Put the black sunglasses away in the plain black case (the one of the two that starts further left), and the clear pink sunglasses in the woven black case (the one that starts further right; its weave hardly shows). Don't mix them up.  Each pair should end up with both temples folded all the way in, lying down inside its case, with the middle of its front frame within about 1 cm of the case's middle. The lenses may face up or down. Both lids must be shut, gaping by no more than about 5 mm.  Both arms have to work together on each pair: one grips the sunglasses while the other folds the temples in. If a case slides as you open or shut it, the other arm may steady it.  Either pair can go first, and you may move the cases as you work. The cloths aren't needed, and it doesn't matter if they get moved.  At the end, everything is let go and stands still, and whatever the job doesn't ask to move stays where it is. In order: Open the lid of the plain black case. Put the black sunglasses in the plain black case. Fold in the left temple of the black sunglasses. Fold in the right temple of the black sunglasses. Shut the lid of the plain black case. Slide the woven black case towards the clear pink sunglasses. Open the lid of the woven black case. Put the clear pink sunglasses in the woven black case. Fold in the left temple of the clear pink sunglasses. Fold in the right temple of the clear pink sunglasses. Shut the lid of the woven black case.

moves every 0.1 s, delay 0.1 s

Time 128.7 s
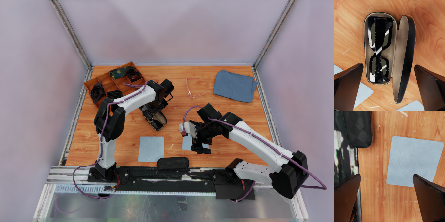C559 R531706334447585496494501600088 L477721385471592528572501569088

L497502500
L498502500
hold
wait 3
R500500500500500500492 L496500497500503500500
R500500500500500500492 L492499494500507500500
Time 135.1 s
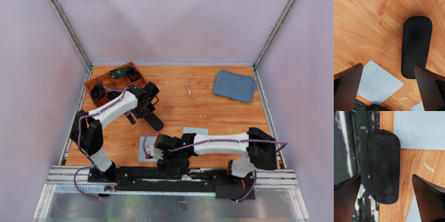C559 R499722316458591499493498600085 L461712372472591529576502565088

R500516498
R501515499499499501500
R502515499
R503516499
R504515498498499499500
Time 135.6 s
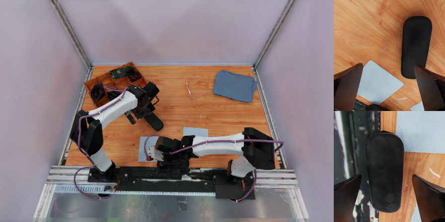C559 R499726316458591499493498600085 L461712372472591529576502565088

R505514498
R506513498498499498500
R506512498
R505509499
R505508499
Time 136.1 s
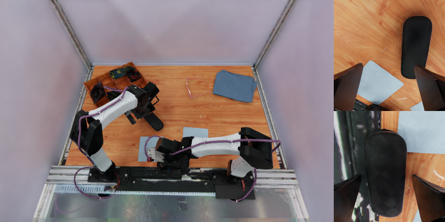C559 R499729316459591498492499600085 L461712372472591529576502565088

R505506499
R505506499
R505506499
R504506499
R504505499
R502503499
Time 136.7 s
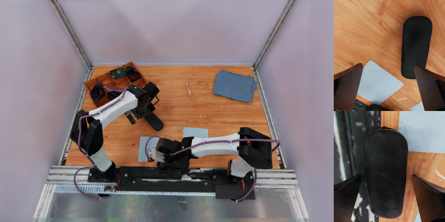C559 R501730316460592497492500600085 L461712372472591529576502565088

hold
hold
hold
hold
hold
R500500500500500500467 L502498502503503493500
